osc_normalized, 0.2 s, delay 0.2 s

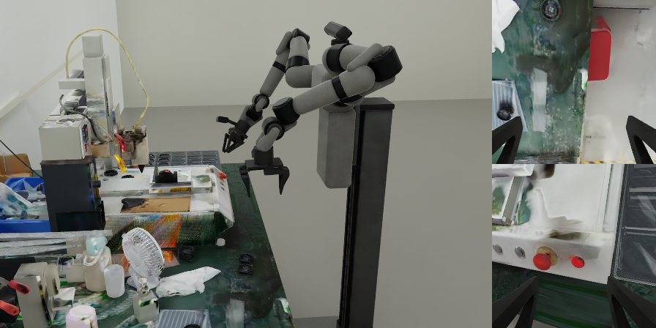R 349 -324 215, 59 34 -73, 19 -94 -28, 59. L 280 357 313, -4 2 -100, -100 -4 4, 89. Camera 472 1804 931, -9 -94 -34, -100 9 0

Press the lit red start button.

[0.003, 0.003, 0.001, 0.000, 0.000, 0.000, -0.34, 0.000, 0.000, 0.000, 0.000, 0.000, 0.000, -0.98]
